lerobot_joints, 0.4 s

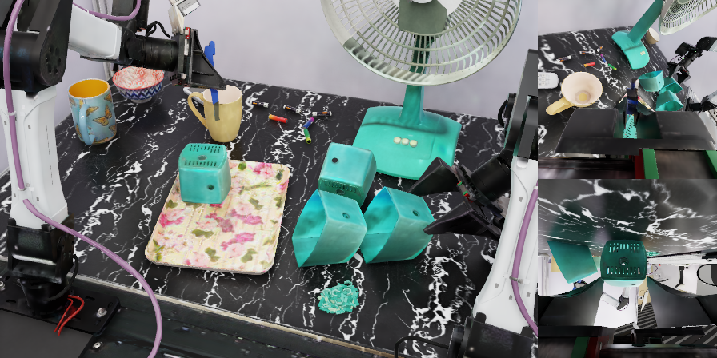R joints -5 122 85 -76 -37 52, 307 -210 82, -25 63 -74, -91 -41 -4, 86. L joints 5 104 69 4 57 -6, 452 202 178, 53 -80 -27, -62 -59 51, 11. Camera -475 -183 714, 76 23 -61, 30 -95 0
{"right_j1.pos": -5.1, "right_j2.pos": 122.1, "right_j3.pos": 84.9, "right_j4.pos": -76.0, "right_j5.pos": -36.9, "right_j6.pos": 51.7, "right_grip.pos": 99, "left_j1.pos": 4.8, "left_j2.pos": 104.1, "left_j3.pos": 69.0, "left_j4.pos": 4.2, "left_j5.pos": 57.5, "left_j6.pos": -5.8, "left_grip.pos": 12}

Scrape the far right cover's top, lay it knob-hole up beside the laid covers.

{"right_j1.pos": -7.3, "right_j2.pos": 121.5, "right_j3.pos": 93.6, "right_j4.pos": -85.8, "right_j5.pos": -36.0, "right_j6.pos": 49.4, "right_grip.pos": 100, "left_j1.pos": 4.8, "left_j2.pos": 104.1, "left_j3.pos": 69.0, "left_j4.pos": 4.2, "left_j5.pos": 57.5, "left_j6.pos": -5.8, "left_grip.pos": 0}
